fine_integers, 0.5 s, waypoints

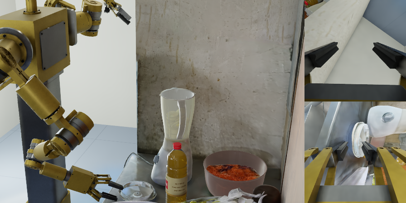R 323 -119 36, 72 47 -50, 43 26 86, 40. L 196 549 608, 76 -1 -65, -31 87 -38, 91. Camera 857 -1698 1060, -22 91 -35, 97 24 0
32335,-11876,3566,11443,20847,12073,4031,19613,54894,60807,-5716,22282,-2796,9100

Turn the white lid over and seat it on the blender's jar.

34241,-10986,3612,11337,20812,12064,4097,19673,55053,60953,-5706,22267,-2789,9100
